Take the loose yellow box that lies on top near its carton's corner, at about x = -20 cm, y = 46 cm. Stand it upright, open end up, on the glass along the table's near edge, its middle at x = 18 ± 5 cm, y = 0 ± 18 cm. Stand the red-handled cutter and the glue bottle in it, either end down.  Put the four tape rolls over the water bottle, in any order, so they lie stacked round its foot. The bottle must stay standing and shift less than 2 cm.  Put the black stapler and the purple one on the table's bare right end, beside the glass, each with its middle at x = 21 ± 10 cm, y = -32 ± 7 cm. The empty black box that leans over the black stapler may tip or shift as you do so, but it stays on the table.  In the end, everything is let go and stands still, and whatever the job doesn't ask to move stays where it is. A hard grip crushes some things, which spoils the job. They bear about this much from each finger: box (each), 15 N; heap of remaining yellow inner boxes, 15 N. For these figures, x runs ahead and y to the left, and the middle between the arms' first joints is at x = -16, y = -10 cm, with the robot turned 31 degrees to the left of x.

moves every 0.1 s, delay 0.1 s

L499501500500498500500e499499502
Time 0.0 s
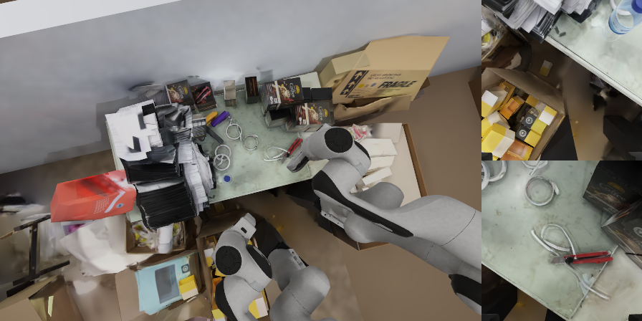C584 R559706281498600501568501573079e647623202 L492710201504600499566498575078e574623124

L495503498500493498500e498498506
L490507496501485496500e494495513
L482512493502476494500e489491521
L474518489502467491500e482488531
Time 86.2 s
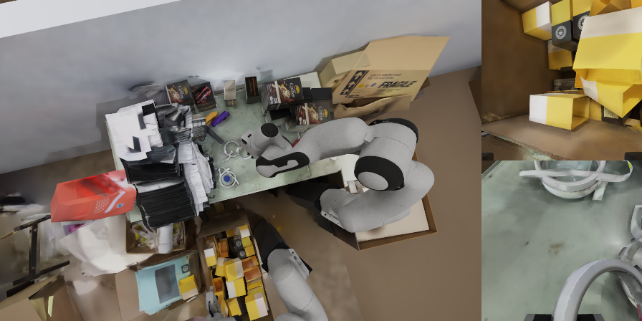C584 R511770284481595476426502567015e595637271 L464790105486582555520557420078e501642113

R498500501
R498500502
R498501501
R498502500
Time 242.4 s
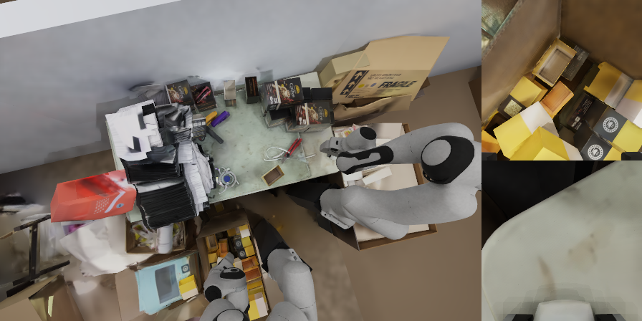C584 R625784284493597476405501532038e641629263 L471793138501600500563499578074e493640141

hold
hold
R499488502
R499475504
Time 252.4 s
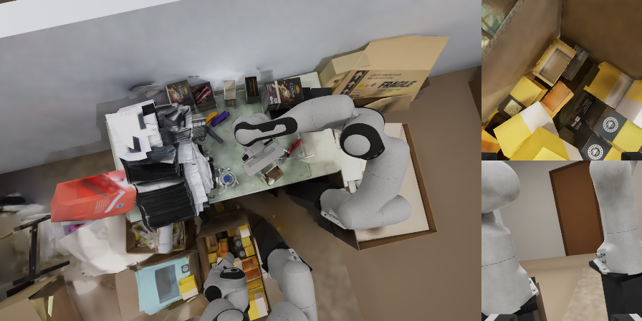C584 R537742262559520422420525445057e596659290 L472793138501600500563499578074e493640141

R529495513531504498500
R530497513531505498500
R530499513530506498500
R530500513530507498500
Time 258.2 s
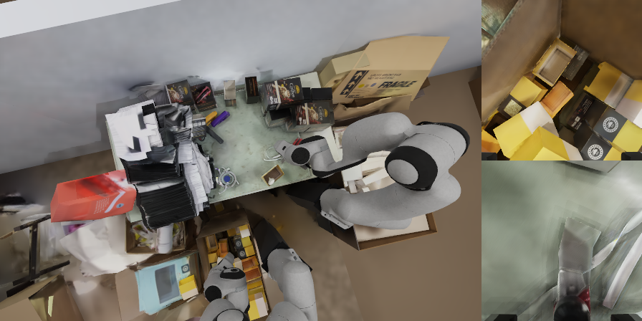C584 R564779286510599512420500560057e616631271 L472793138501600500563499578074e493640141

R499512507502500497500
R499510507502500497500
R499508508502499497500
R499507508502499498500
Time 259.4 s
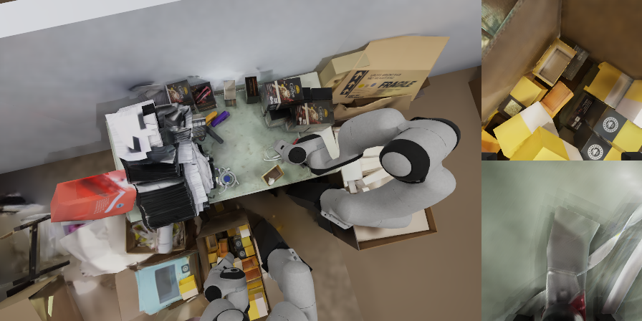C584 R563782288512598514420501560028e614635275 L472793138501600500563499578074e493640141

R500498499500500500493
R500498499500500501495
R500498499500500501493
R500498499500500501495
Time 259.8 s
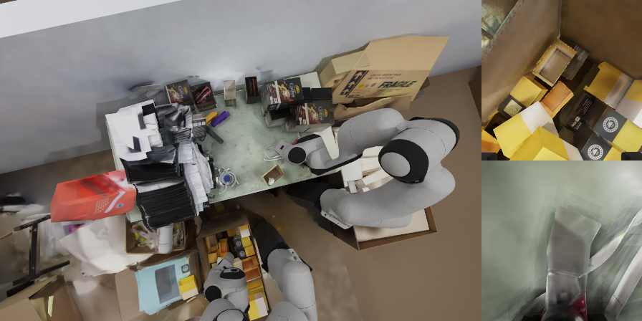C584 R563782288512598514420502560027e614635275 L472793138501600500563499578074e493640141

R500498499500500501495
R500498499500500501506
R500498499
R501498499
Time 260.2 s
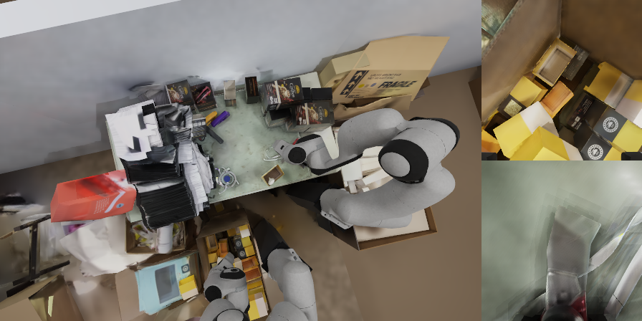C584 R563782288512598514420501560027e614635275 L472793138501600500563499578074e493640141

R501498499
R501498499
R502498499
R502499499
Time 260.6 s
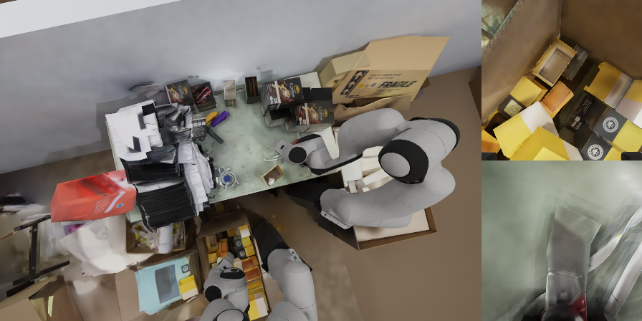C584 R563782288511598514420501560027e614634274 L472793138501600500563499578074e493640141

R502499500
R501499501
R501499502
hold
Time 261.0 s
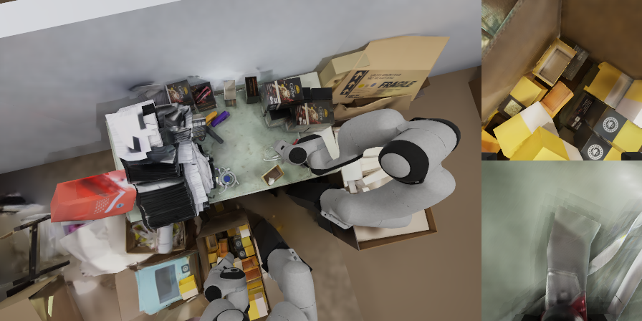C584 R563782287511598514420501560027e614634274 L472793138501600500563499578074e493640141

hold
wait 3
R500488500
R500475499499500499500
R499462497494495497500
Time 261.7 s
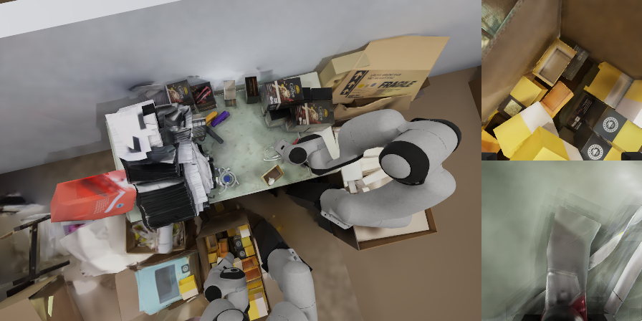C584 R563780288511598514420501560027e614632271 L472793138501600500563499578074e493640141

R500454495490491496500
R502452493487486494500
R505455492484483493500
R509459490483480492500
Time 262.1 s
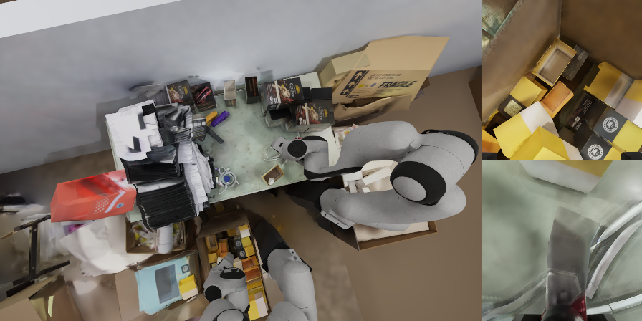C584 R560768286513599502415510552027e614625258 L472793138501600500563499578074e493640141

R509463489481479491500e492480441
R507464489479479491500e509489468
R505465488477478492500e524496493
R498462489475479494500
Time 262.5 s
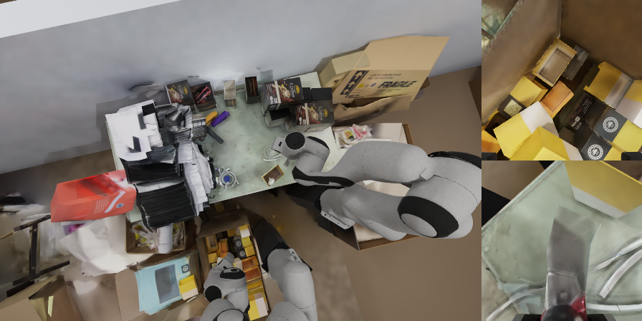C584 R564759283526596491410528533027e615620246 L472793138501600500563499578074e493640141

R490459490474482498500
R485458488472484501500
R483459484471485503500
R483461482470485504500
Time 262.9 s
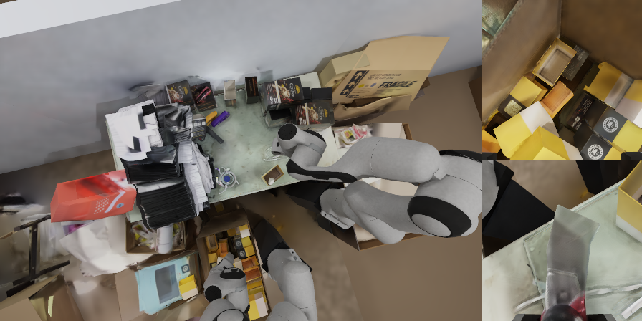C584 R564750281536590476409539509027e619620248 L472793138501600500563499578074e493640141

R482462480470485504500
R482464478470486505500e520514534
R482466478470486505500e518516536
R482468477469487506500
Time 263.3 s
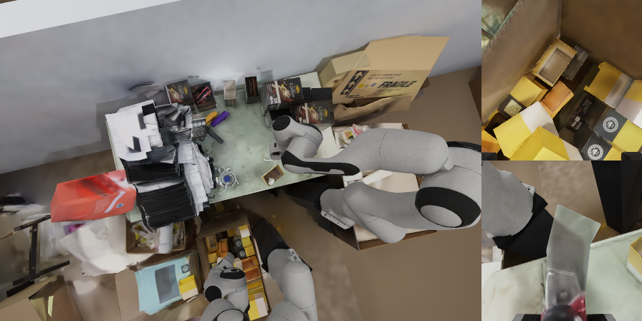C584 R562742276542582462410540487027e623622254 L472793138501600500563499578074e493640141

R482469476467488507500
R482470475467489508500
R482471475466489508500
R482472474466490508500
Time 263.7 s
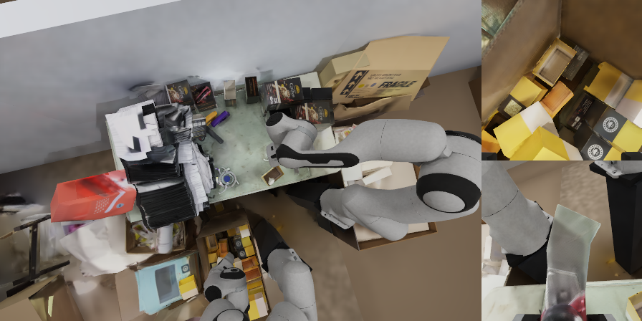C584 R560736269547572448412533466027e624626262 L472793138501600500563499578074e493640141

R481472474466490508500
R481473475465491508500
R482473475465491508500
R482473476465491508500
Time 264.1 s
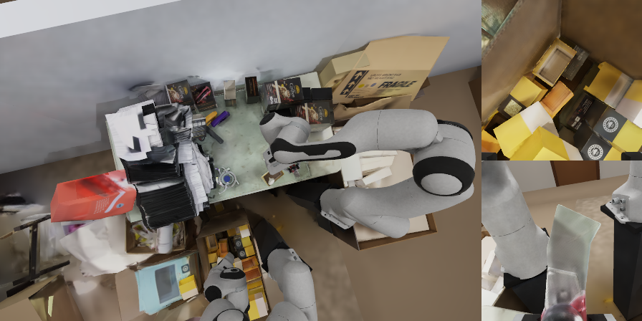C584 R558731262551558437416520450027e624631271 L472793138501600500563499578074e493640141

R483473477465491508500
R484475481468492507500
R485477484472494507500
R487481491478497506500
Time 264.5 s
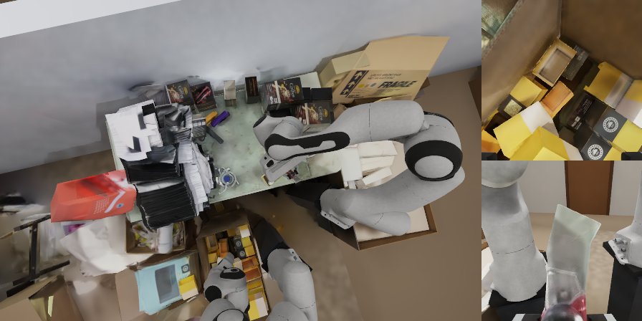C584 R556727256556546431420507440027e623637278 L472793138501600500563499578074e493640141

R489484496483499505500
R491486499487500504500
R491487500489501504500
R492487500490501504500
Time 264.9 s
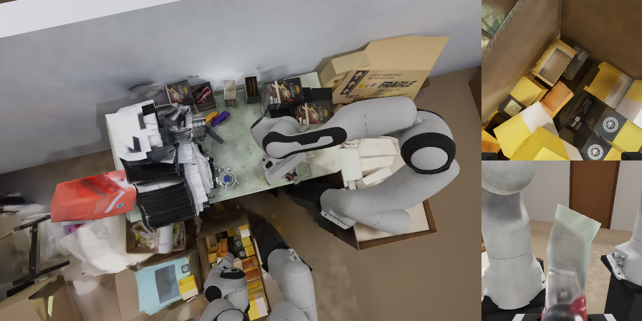C584 R555726254557541429422501438027e623641282 L472793138501600500563499578074e493640141

R492488500490501504500
R493490501492500503500
R495494501494500502500
R497497500497500501500
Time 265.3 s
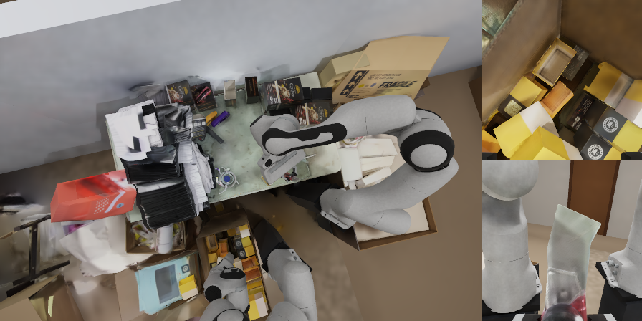C584 R553723255555537425421494438027e623642284 L472793138501600500563499578074e493640141

hold
hold
hold
hold
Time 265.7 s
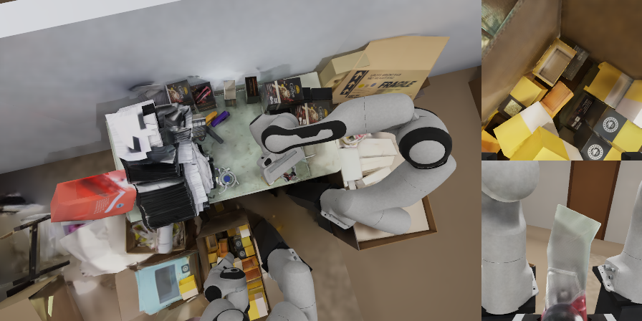C584 R552723255555536425421492439027e624644285 L472793138501600500563499578074e493640141

hold
R499510501
R497519502
R495529503
R493536504
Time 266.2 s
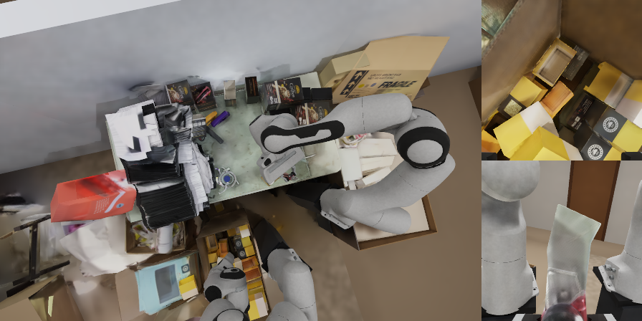C584 R552724255555535424421493439027e622645286 L472793138501600500563499578074e493640141

R492539504
R492541505501499503500
R491541505501499503500
R491540506501500503500
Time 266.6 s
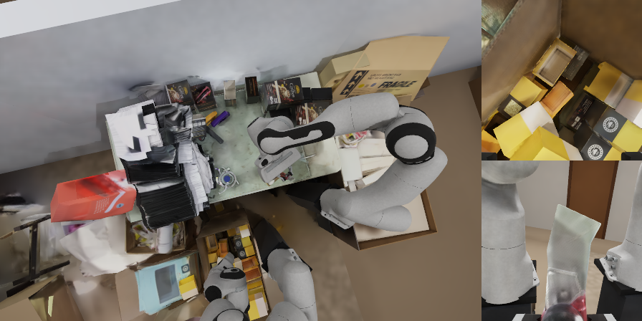C584 R551734255556534425421494439027e618648289 L472793138501600500563499578074e493640141

R492530505501500503500
R492528505501500503500
R493525505501499503500
R493525505502499503500
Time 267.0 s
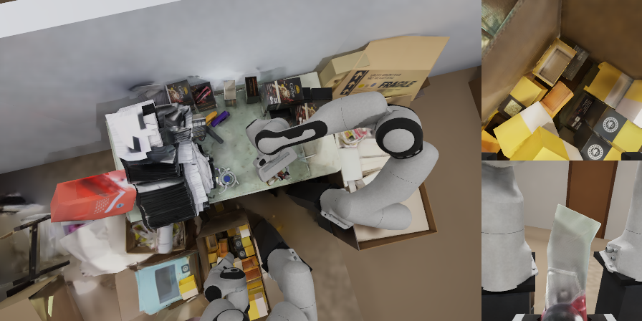C584 R549743256556534424421494439027e615654292 L472793138501600500563499578074e493640141

R494521504502499503500
R494519504502499503500
R495517504502500503500
R495517504502500503500
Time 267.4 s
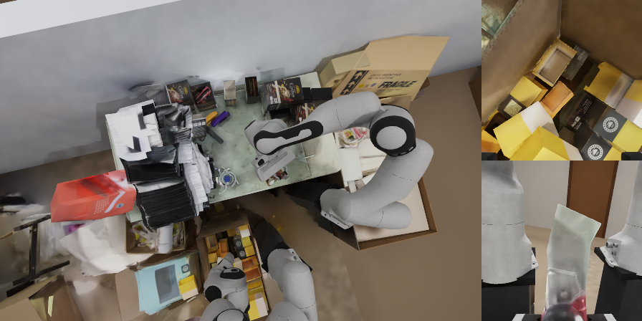C584 R549747256556534424421494439027e613657294 L472793138501600500563499578074e493640141

R496514504502500503500
R496514504502499503500
R495515504502499503500
R495516504502499503500
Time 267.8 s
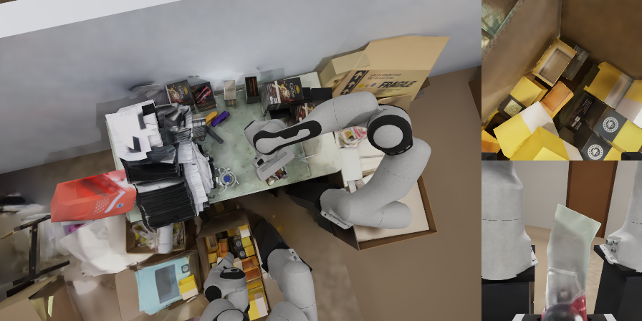C584 R548749257556534424421494439027e612659295 L472793138501600500563499578074e493640141

R495514503502500503500
R496511503502500503500
R497509503502500504500
R497507503502499504500
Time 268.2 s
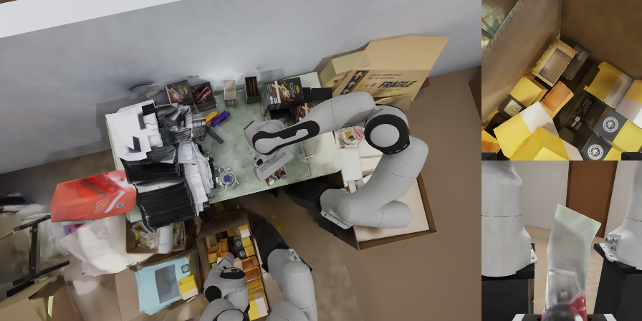C584 R548751257556533424421494439027e612660295 L472793138501600500563499578074e493640141

R497507503502499503522
R498507503502499503522
R498505502502499503515
R498504501
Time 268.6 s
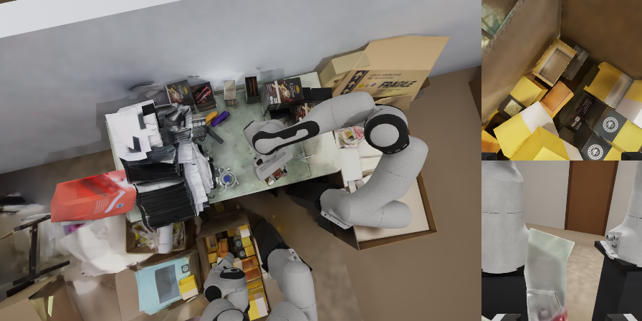C584 R548752257556535425421494439050e612661296 L472793138501600500563499578074e493640141

R498502500
hold
hold
hold
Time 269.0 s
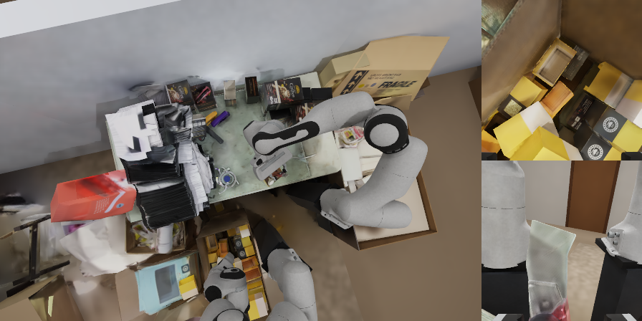C584 R547753257556537425422493438049e612661296 L472793138501600500563499578074e493640141

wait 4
R497491505
R492481510
R487473515
R485467518
R477473522502501501505
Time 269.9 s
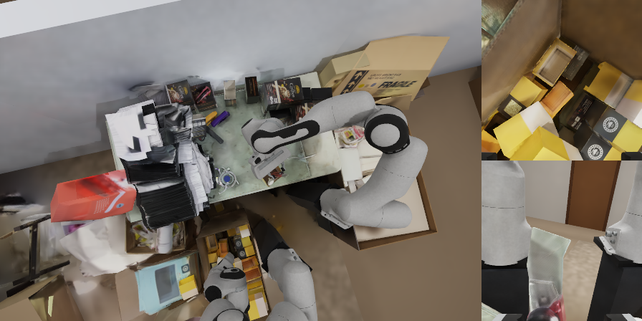C584 R543749261555539426422492438049e611661296 L472793138501600500563499578074e493640141

R470480523504501503505
R464489524506500505505
R461495524507499506500
R458500525508498508500
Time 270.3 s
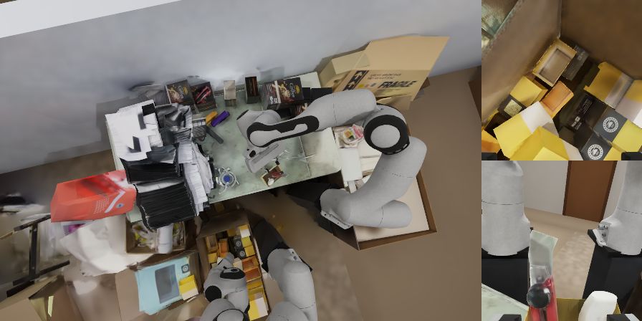C584 R534745268550547428421490439052e609661295 L472793138501600500563499578074e493640141

R467502519506498506500
R467505519506498507500
R465507521506498508500
R461508525508498509500
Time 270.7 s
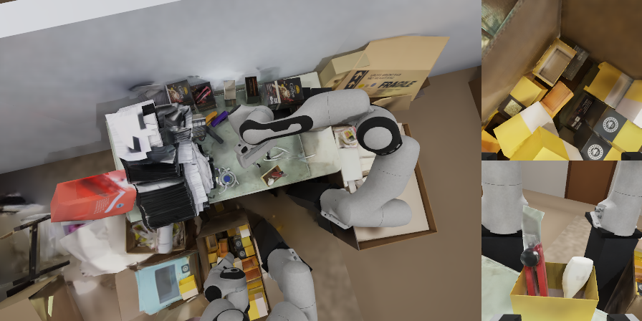C584 R524746274547557432423489438052e603662295 L472793138501600500563499578074e493640141

R468506521506498507500e476504495
R466506521506498507500
R464506523507498508500
R459506526509497509500
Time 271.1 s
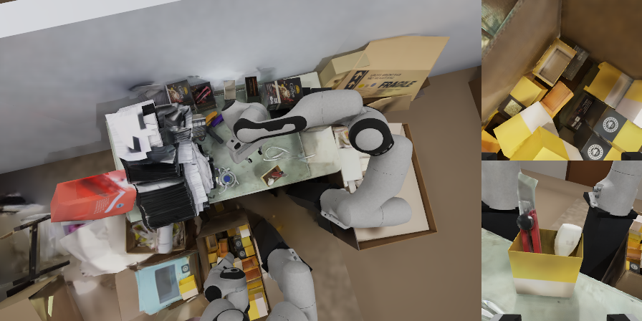C584 R515749280542564436423488437052e599664294 L472793138501600500563499578074e493640141

R466504521507498508500
R465504522507498508500
R463505523507498508500
R459506527508497509500
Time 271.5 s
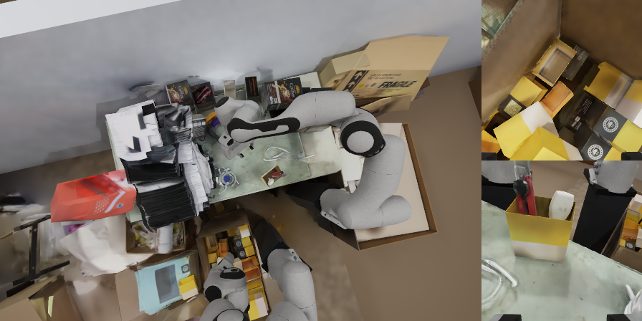C584 R505751286537573443425487435052e593666293 L472793138501600500563499578074e493640141

R466504521507498508500
R464504521507498508500
R462504523508498509500
R457504527509497510500
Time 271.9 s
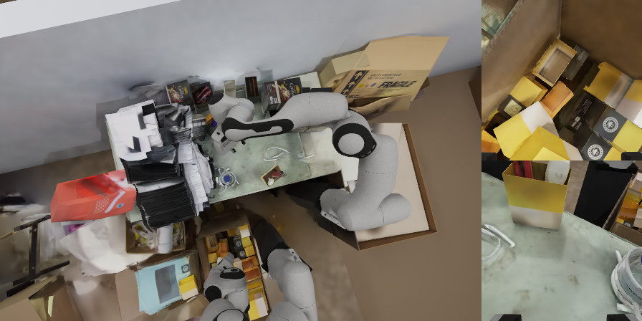C584 R494753293529581450427485434052e587670292 L472793138501600500563499578074e493640141

R464502522507497508500
R463502522507497508500
R460502523508498509500
R456503526509498510500
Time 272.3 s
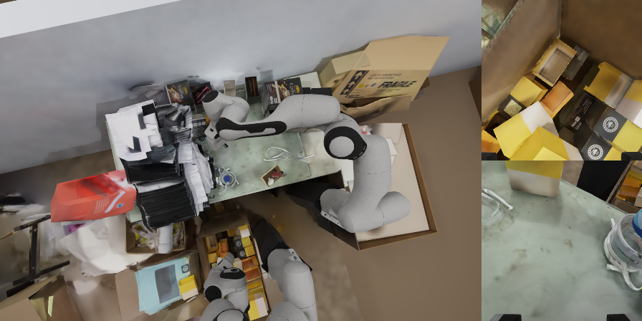C584 R484756300522588457429485432052e582674290 L472793138501600500563499578074e493640141

R463501521507498508500
R463501522507498508506
R463500522507498508506
R463499522508498508500
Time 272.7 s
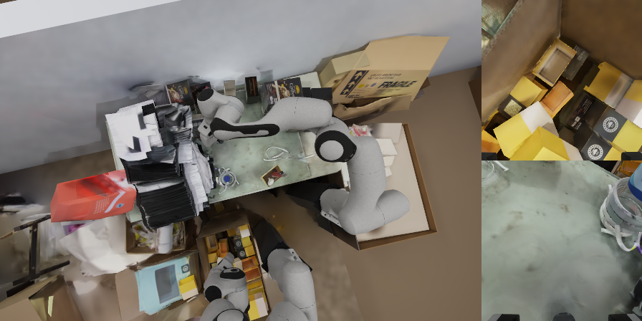C584 R474758306515592464430484431056e576678288 L472793138501600500563499578074e493640141

R466498520507497508500
R472497516506497506500
R476496513505498505500
R479494512504498505500
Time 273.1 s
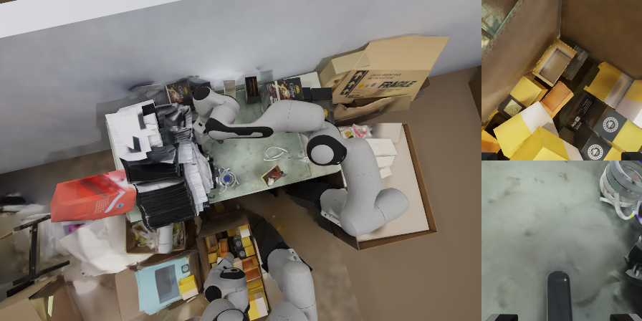C584 R467760311510595469431484429056e571683286 L472793138501600500563499578074e493640141

R481493511504498504500
R482493510504498504500
R483492509504498504500
R484492508504498504500
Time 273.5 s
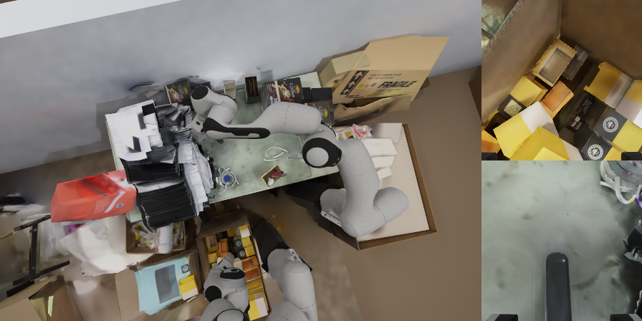C584 R464761313507596471431484429056e568685284 L472793138501600500563499578074e493640141

R484492507503498504500
R486491506503497503500
R489491505503497502500
R491490503502498502500
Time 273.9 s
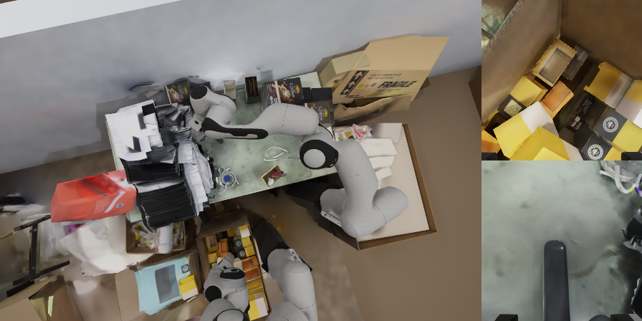C584 R461761314505596473432483429056e567687283 L472793138501600500563499578074e493640141

R492490502502498501500
R493489502502498501500
R494489502502498501500
R495490501
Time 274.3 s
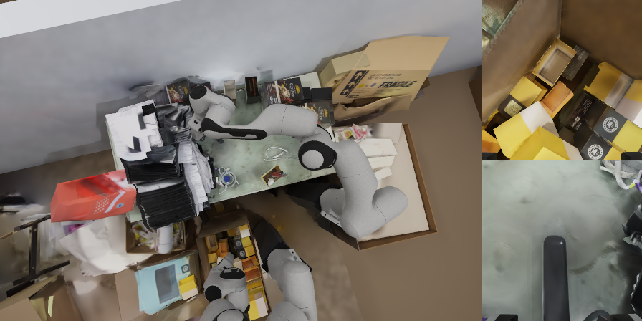C584 R460761315504596474433483428056e566688282 L472793138501600500563499578074e493640141

R498492500
R500495500
R503496500
R504497500
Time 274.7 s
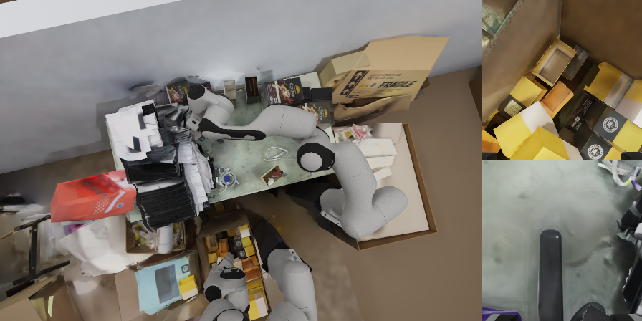C584 R459759315504597475433484427056e565688281 L472793138501600500563499578074e493640141

R503497500
R503497499
R502498499
R501498498
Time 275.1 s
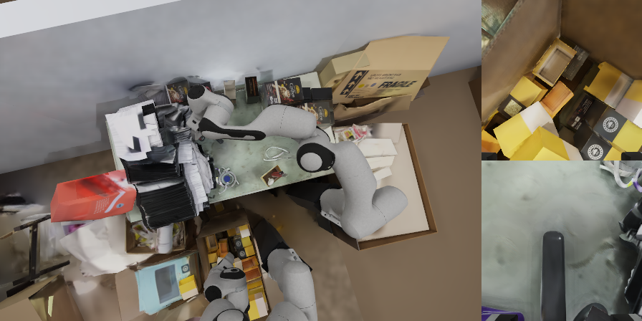C584 R459759315505597475433484427056e565687281 L472793138501600500563499578074e493640141

R501499498
R501500498
R501501498
R501501498
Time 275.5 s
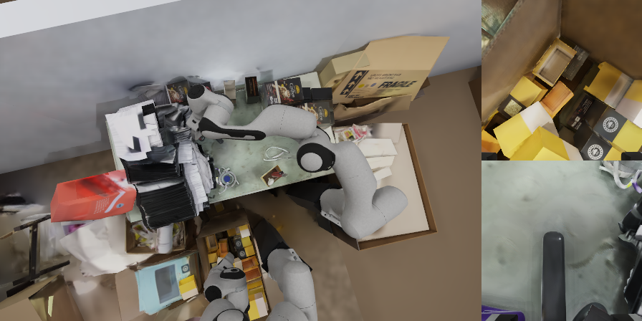C584 R459758315505597475433484427056e565687281 L472793138501600500563499578074e493640141

hold
hold
hold
hold
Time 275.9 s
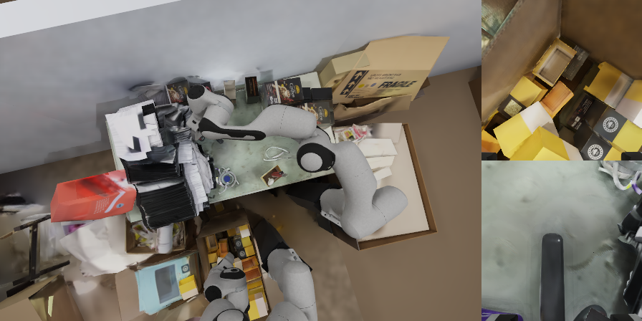C584 R459759315505597475434484427056e565687281 L472793138501600500563499578074e493640141

hold
hold
hold
hold
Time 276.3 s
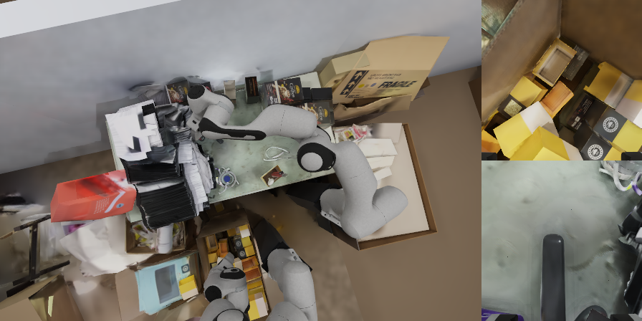C584 R460759315505597475433484427056e565687281 L472793138501600500563499578074e493640141

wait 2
R506509492500499501500
R514518485
R520527480
R523531478500499500500
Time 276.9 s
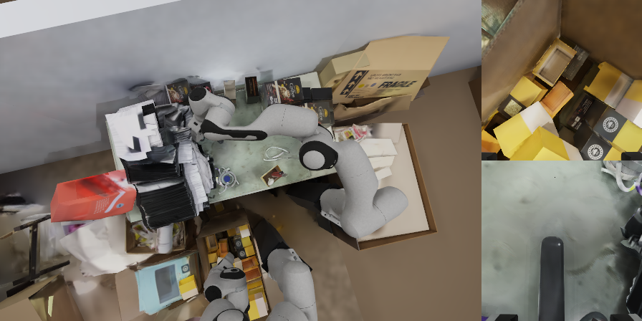C584 R462763312504596474435483426056e568685284 L472793138501600500563499578074e493640141

R518523483
R512521488
R506518494503499500500
R502515498504499500500
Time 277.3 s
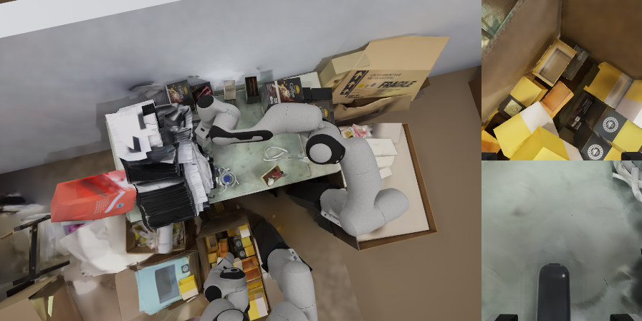C584 R467771307505596471435481426056e573684287 L472793138501600500563499578074e493640141

R500515500504500500500
R498514501504500500500
R496514502504500500500
R495513503504500501500
